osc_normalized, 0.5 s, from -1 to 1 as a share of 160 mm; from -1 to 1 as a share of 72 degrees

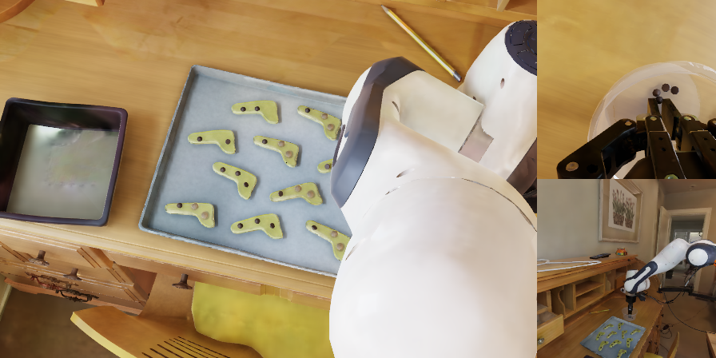R 650 -215 15, -1 3 -100, -26 96 3, 6. Camera 323 -14 843, 36 3 -93, 8 -100 0

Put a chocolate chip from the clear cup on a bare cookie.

[0.029, 0.089, 0.408, 0.000, 0.000, 0.000, 1.00]
